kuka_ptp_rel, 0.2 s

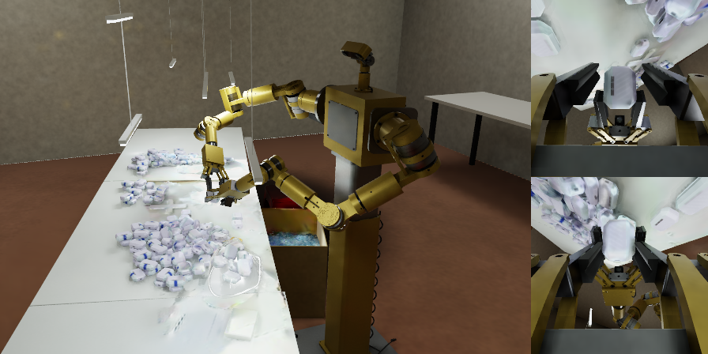R joints -27 36 20 -82 121 46 97, 510 -136 136, 16 83 -54, -94 -4 -34, 42. L joints 34 95 -46 -66 -49 55 -141, 521 -117 103, 23 -81 -54, 94 4 33, 56. Camera 939 1613 851, -32 -88 -34, -94 34 0

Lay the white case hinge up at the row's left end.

R: GRIP(0.0)
L: PTP_REL {A1 -0.10, A2 0.10, A3 0.02, A4 0.79, A5 -0.32, A6 -0.46, A7 0.58}
L: GRIP(57.2)
